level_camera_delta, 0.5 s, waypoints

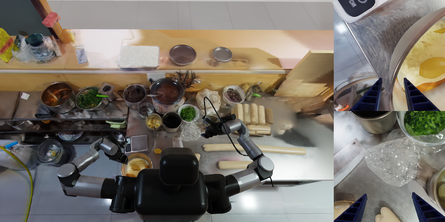R 297 1204 512, -46 84 28, 63 8 78, 69. L -275 1305 305, 24 97 -9, 91 -25 -33, 34. Camera 1372, 2 87 49, 100 -2 0

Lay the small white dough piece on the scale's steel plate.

R480540430437559486501 L442430528500499501516
